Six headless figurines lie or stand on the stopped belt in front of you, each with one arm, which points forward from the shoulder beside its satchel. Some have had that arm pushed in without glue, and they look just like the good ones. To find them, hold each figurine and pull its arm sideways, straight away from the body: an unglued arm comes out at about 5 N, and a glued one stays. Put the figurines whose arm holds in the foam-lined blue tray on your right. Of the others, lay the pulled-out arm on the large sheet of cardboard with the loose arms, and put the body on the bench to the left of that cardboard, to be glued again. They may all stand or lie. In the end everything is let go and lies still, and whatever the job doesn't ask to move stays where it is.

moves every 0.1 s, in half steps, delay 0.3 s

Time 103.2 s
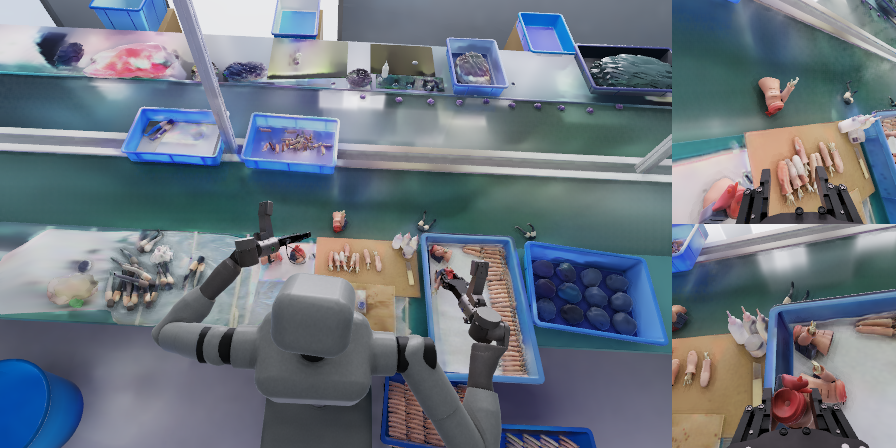C561 R604796365490559580598520497036e590758234 L478797402562557554575438479045e385779309

R515534486499506499490
R513538491500504500490
R512540489500506500490
R509532492
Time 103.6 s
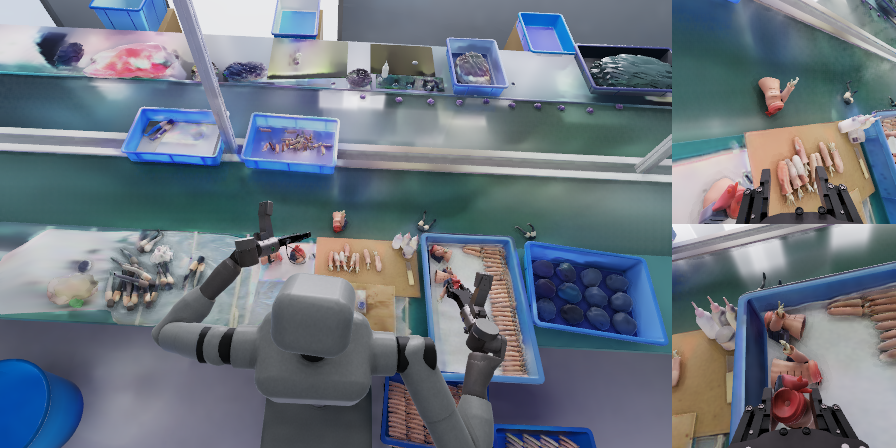C561 R611804360500559581598518487036e585758230 L478797402562557554575438479045e385779309

R504526496
R504522499
R500518500
R500516500
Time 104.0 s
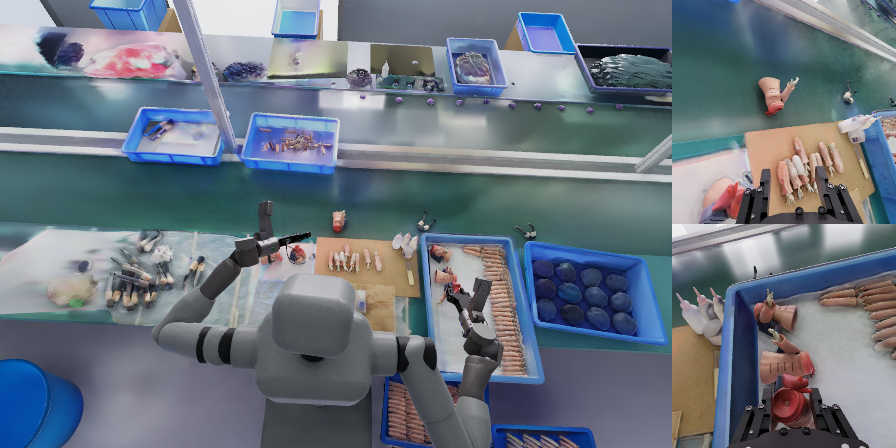C561 R612810358502559581597518485036e584759230 L478797402562557554575438479045e385779309

R500516500
R501516501
R501512501
R501508501
